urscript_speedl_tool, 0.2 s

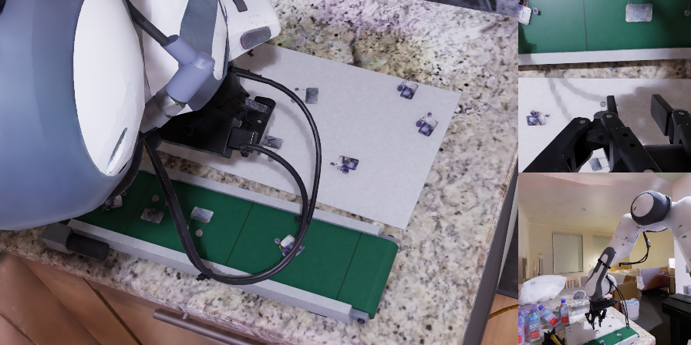R -165 793 541, 2 100 2, -92 1 39, 39. Camera 863, -14 84 52, 99 16 0

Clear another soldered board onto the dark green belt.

speedl(in_tool([-0.095, -0.054, 0.012, 0.01, -0.01, 0.01]), a=5)
rq_move(143)
